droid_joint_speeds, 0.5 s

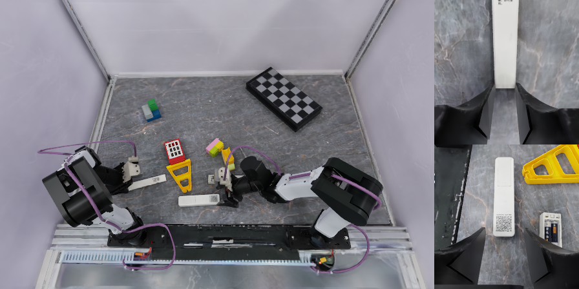R joints 54 92 27 31 -35 -20, 137 31 49, -6 89 -45, 100 7 -1, 56. L joints 36 87 40 -53 26 111, 180 380 17, 13 -45 -88, -95 -30 1, 29. Camera -161 7 953, 49 3 -87, 1 -100 -3

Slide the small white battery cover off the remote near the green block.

[0.00, -0.01, 0.00, -0.01, 0.00, 0.00, 0.33, -0.01, -0.10, 0.11, -0.20, -0.01, -0.02, 0.50]
